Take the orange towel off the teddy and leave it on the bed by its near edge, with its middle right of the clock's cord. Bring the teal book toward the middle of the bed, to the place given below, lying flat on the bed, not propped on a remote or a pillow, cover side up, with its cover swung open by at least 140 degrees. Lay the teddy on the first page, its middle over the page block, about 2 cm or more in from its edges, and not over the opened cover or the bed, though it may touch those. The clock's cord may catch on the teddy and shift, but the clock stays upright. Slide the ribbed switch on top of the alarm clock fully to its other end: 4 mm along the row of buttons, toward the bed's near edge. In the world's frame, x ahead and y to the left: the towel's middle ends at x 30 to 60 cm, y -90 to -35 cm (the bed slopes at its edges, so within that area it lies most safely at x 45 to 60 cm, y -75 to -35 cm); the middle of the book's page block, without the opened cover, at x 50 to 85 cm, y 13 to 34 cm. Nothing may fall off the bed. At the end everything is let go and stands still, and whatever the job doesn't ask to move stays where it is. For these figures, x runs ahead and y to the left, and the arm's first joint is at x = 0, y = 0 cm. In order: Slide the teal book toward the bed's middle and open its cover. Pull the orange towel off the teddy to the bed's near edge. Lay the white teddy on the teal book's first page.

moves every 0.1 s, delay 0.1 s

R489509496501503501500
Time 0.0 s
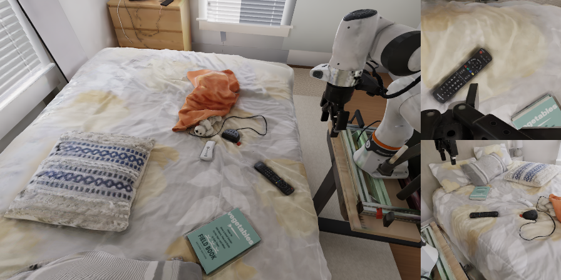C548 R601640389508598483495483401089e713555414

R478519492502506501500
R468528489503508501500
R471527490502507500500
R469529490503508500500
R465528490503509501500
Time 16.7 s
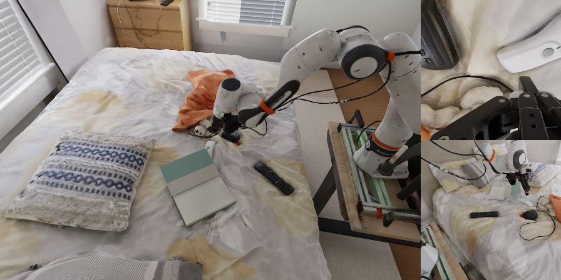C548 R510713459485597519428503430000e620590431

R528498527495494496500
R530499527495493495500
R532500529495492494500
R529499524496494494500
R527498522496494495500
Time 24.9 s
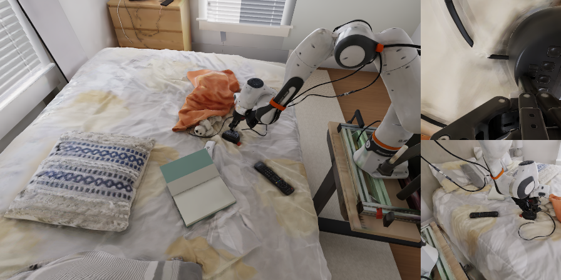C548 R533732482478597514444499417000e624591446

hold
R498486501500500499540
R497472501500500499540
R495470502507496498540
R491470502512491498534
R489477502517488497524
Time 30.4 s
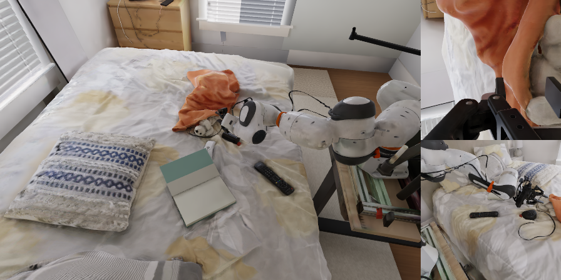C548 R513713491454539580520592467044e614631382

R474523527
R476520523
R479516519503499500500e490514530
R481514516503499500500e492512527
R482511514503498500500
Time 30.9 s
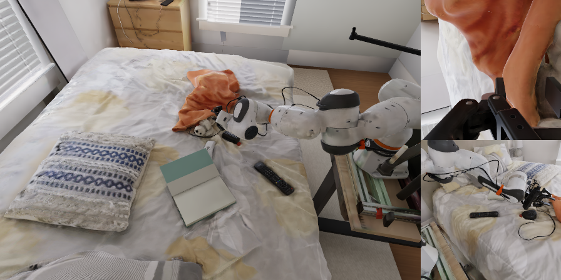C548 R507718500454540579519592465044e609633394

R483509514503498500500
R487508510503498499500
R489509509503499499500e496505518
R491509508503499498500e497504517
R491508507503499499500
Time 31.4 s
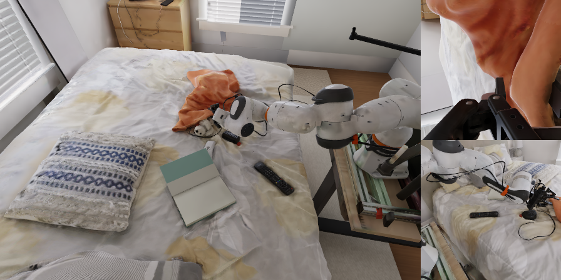C548 R503719505453539579518592466044e607633400

R491505508
R492504509
R493504510
R494504509502500498500e498499516
R496505506502500498500e498499513
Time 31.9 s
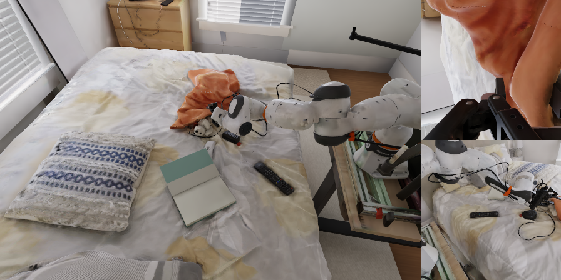C548 R501719507453539579518592466044e607633404

R497505504
R498505502
R499506501503500498500
R500506501503500498500
R500506501503500498500
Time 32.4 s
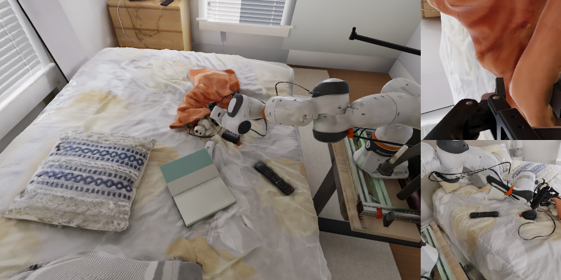C548 R500718508453539579518592466044e606632407

R500506501
R500505501
R500504501
R500503501
R500503501
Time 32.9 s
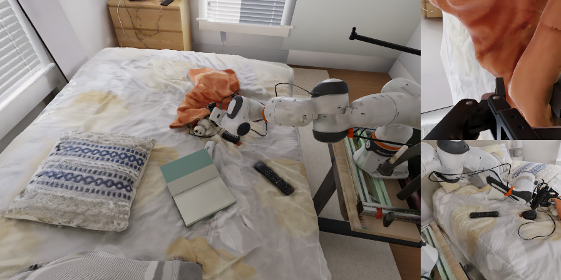C548 R500719508453538580520593468044e606632407

R500502501
hold
hold
R500501500500500501460
R500501500500500501460
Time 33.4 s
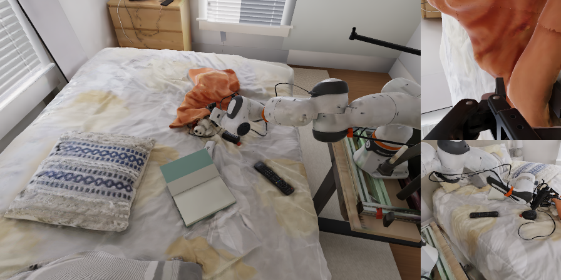C548 R500720509454538580520592468043e606633407

R500501500500500501460
R500500500500500501467
R499498500500500501477
R499498500500500501487
R499497500
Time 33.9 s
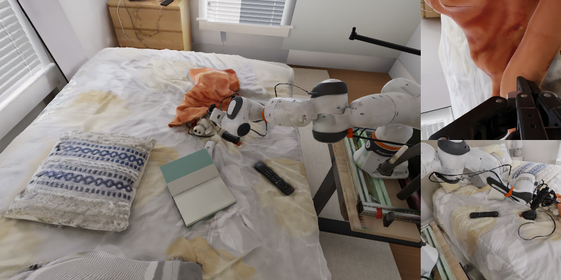C548 R500720509453538580521592468002e606633407

hold
hold
R500501498
R500501498
R500501498
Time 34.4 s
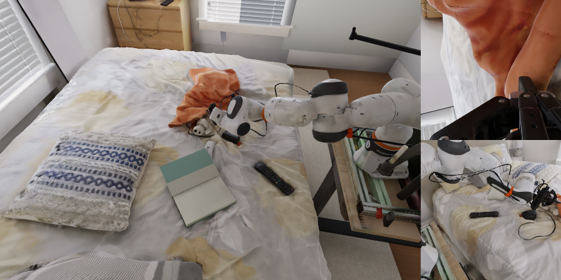C548 R500720509453538580520593468000e606633407

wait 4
R500484501
R500468503
R502454505
R505446505
R514444507
R523446507498501497500
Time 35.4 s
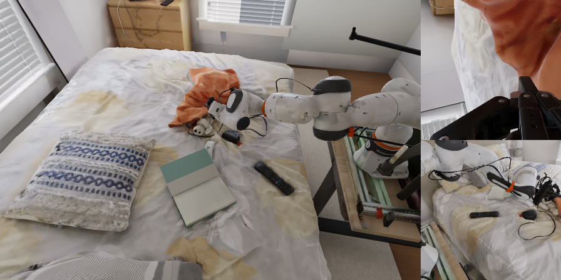C548 R497708511451535580517594470000e607629406

R537458509498506496500
R548470510497511496500
R553481508497513496500
R557490508498515496500
R560497506497515496500
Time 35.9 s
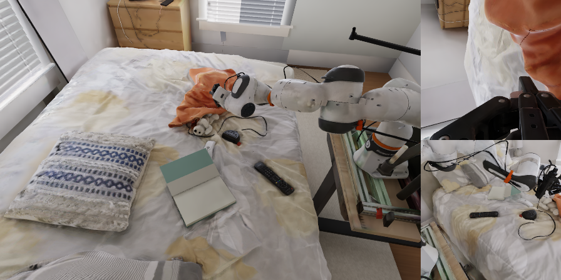C548 R506692517457534584514594469000e608617403

R561502505497515496500
R562504505497515496500
R562504505497515496500
R561504504496515497500
R561504504496515497500
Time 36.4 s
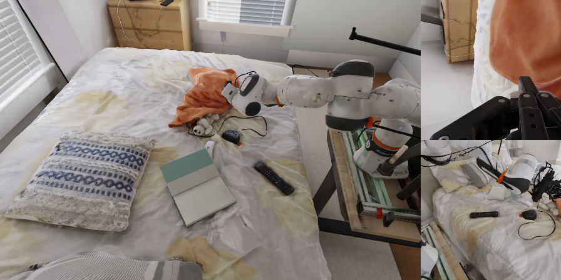C548 R524691522471534590509594467000e611611399

R561504504496515497500
R560504504496515496500
R560504503496515496500
R560504502496515496500
R559504501495514496500
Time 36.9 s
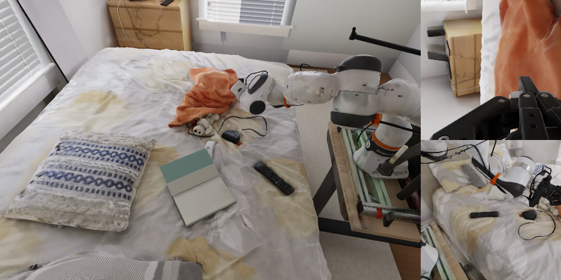C548 R542691528487534593503594466000e613606398

R559505501495514497500
R559505501495514497500
R558505501495514497500
R558504501495515497500
R558504502495515497500
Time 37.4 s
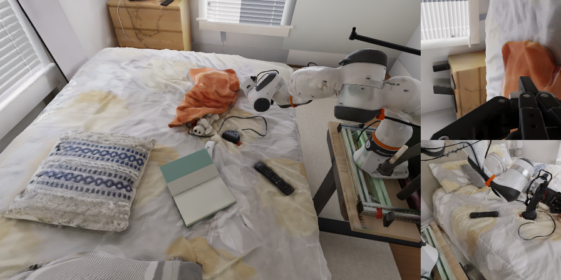C548 R561691533501534594497594466000e614602399

R557504502495514497500
R557508502495515497500
R557511503494517497500e508475521
R554514503494518497500e507478523
R546527498493513497500
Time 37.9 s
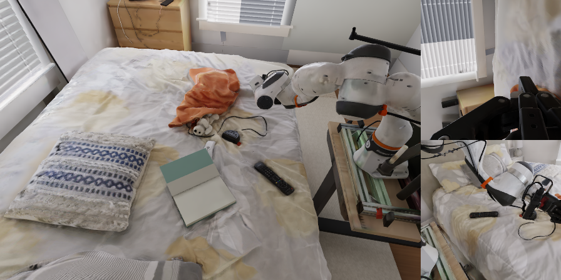C548 R579691538518533593490594469000e615599400

R538537495493508497500
R528534492494504497500
R518540489495503498500
R509544488496502499500
R504544489497501499500
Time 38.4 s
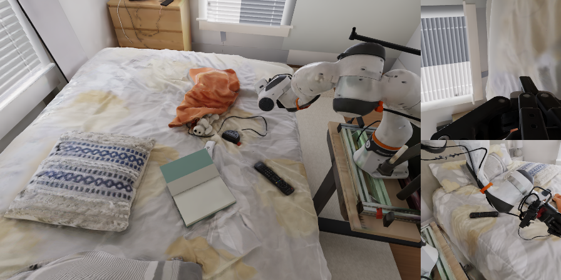C548 R590700538527535590489594466000e614600404

R502542492
R500538496
R500534498
R500528499
R500524499497501500500
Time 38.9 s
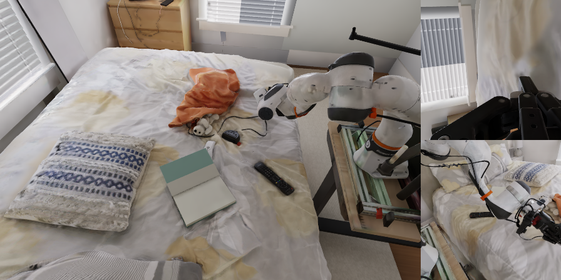C548 R591711536527535590490594466000e611607403

R500522498497501500500
R500521497497501500500
R500521497497501500500
R500521497497501500500
R501521497496501500500
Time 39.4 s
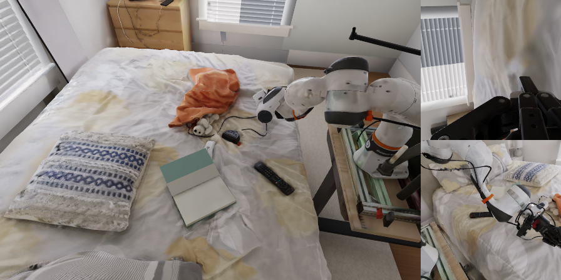C548 R591715536527535590490594467000e610611404

R501519497496501500500
R501516497497501500500
R501513497497501500500
R501512496497501499500
R501512496497501499500
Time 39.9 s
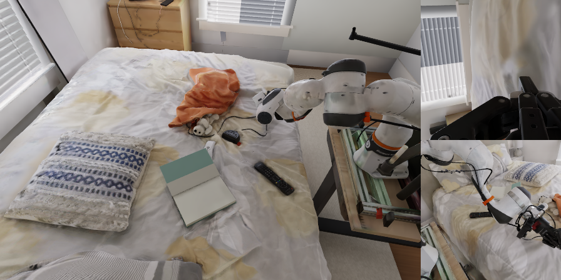C548 R590718536526535590489594467000e609613405

R502511496497501499500
R502509497497501499500
R502505498
R501502499
hold
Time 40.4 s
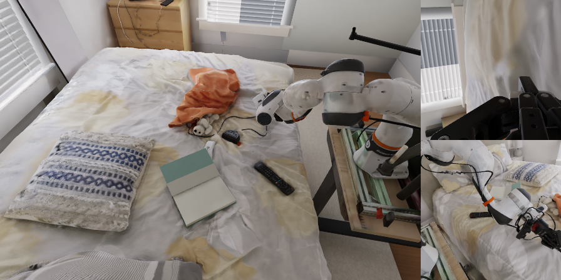C548 R591721535527537589489593465000e609613406

R500498499
R500498499
R500498499
R501498499
R501498499
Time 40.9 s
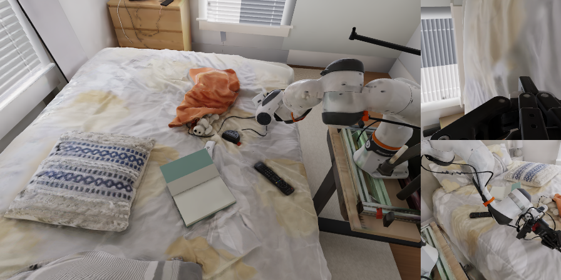C548 R591721535527537589490593464000e609613406

R501498499
R501498499
R502498499
R502499499
R502500499
R502501498
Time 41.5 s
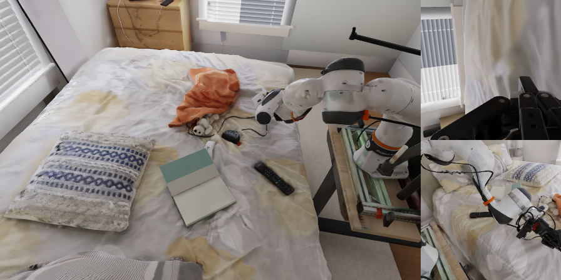C548 R590720535527537589490593464000e609613406

R502501498
R502500499
hold
hold
hold
hold
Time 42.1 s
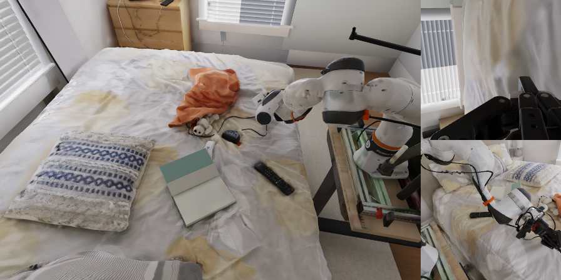C548 R591721535528538588490593464000e609612406

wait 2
R487485493500496500540
R474471485500492500540
R462460478500487500540
R456453473501484500540
R456461472500484500531
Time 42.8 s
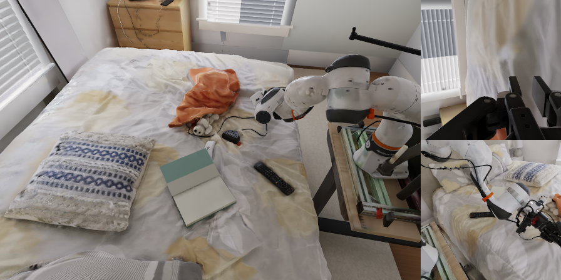C548 R583714532521537590492593463024e611608403

R459471473500485500522
R462480477499487499513
R461489480500487499500
R458494481500486499500
R453497482500485500500
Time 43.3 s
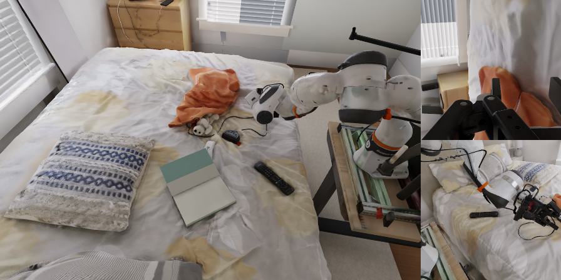C548 R569705522507538592497592462051e615602396

R449500482501485500500
R447502483502485500500
R446505483502485500500
R445508483502485500500
R444511482503485500500
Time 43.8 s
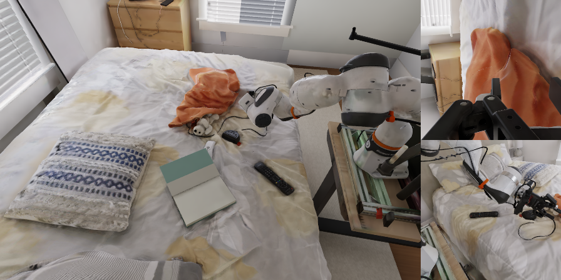C548 R555705515495540592502592460051e615602393

R444513482503485499500
R444514481503485499500
R444515480503484499500
R444515480503484499500
R444516480502484499500
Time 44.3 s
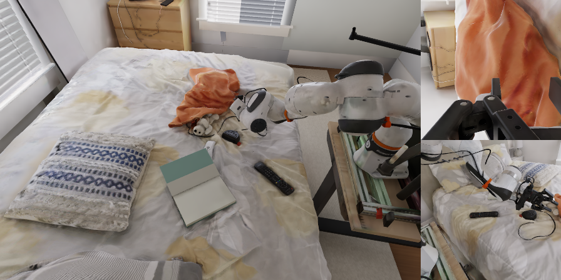C548 R536706507481539590508592461051e614608392

R444517479502485500500
R447518481502485500500
R458517486502488499500
R463518489501489499500e492525507
R467518491501490499500
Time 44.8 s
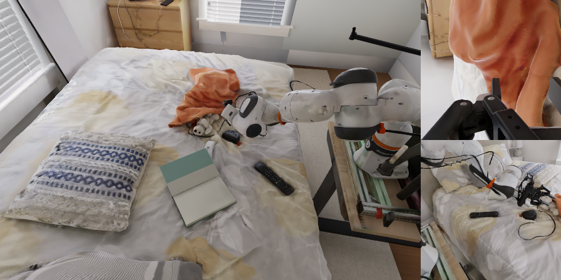C548 R522707501469538587512593464051e612613391

R469517491500491500500
R472517491500491500500
R475517491500492500500
R479518491500493500500
R481518492500493500500
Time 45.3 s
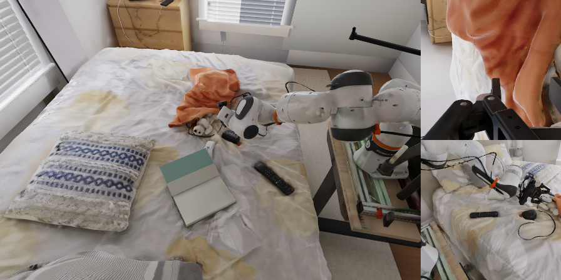C548 R514708498463537585515593466051e611616393

R482518492500494499500
R482518492499494499500
R482517493499494499500
R485516494500494499500
R488516495500495499500
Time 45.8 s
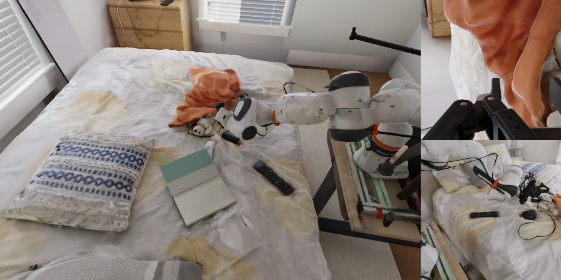C548 R510709497461537584515593466051e611617394

R491517495500495499500
R492517496500495499500
R492516496500496499500
R492515496500496499500
R493513497500497500500
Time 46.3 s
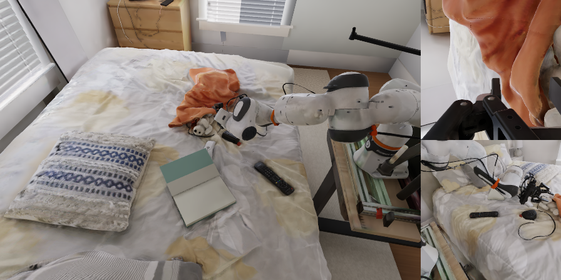C548 R509710496460537583517593467051e610618394

R495510498
R497505499
hold
R499497500
R500496501
